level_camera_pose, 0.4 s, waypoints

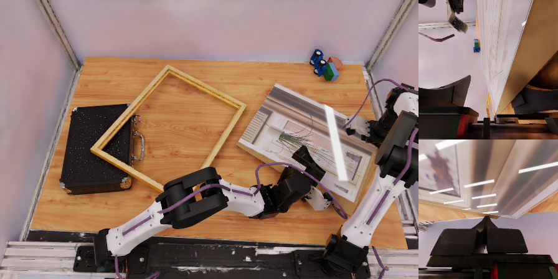R 552 934 522, 0 100 -1, 25 1 97, 0. L 266 898 462, 62 29 73, -19 96 -22, 91. Camera 950, -1 86 52, 100 2 0
R638734380500600499525501597000 L566724366562529573481596478091

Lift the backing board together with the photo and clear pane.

R637734379498600498526502597000 L568723368562527573482596479092
